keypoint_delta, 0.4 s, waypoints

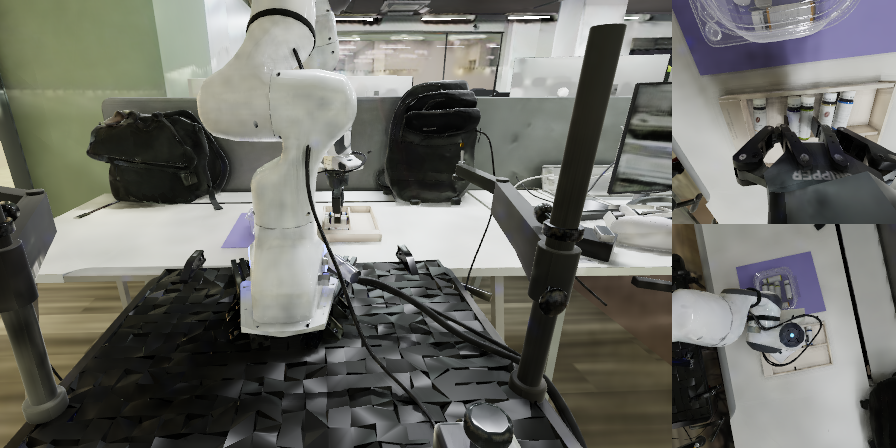R 7 409 1168, 1 100 0, 10 0 100, 42. Camera 443, 0 35 94, 100 0 0

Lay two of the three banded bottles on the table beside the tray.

R522448500504501538496501459
